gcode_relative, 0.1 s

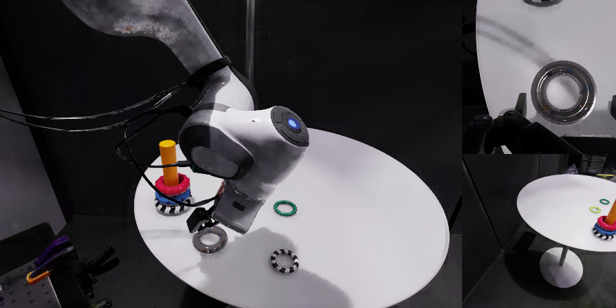R 458 -124 52, -3 49 -87, 96 -24 -17, 88. Camera 178 -483 491, 60 64 -48, 73 -69 -1

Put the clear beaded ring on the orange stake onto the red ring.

G91 G1 X-1.7 Y-3.4 Z-1.9 A0.2 B-1.1 C0.3 S88.0
